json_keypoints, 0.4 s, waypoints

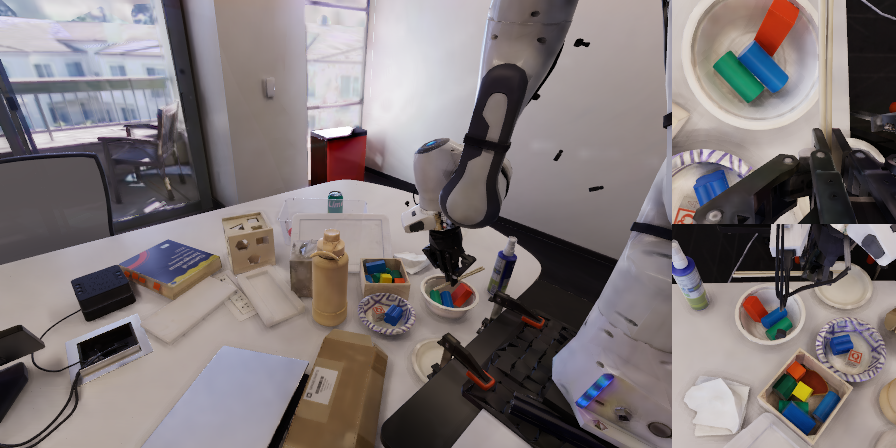R 322 -111 156, -20 -22 -95, -98 5 19, 9. Camera 38 530 647, 65 -59 -48, -66 -75 2
{"arm": {"points": [346.0, -83.6, 270.4, 336.4, -111.2, 153.1, 308.1, -109.9, 158.7]}}

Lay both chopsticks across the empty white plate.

{"arm": {"points": [298.4, 26.1, 237.3, 279.1, -10.8, 124.3, 259.2, -9.4, 129.1]}}
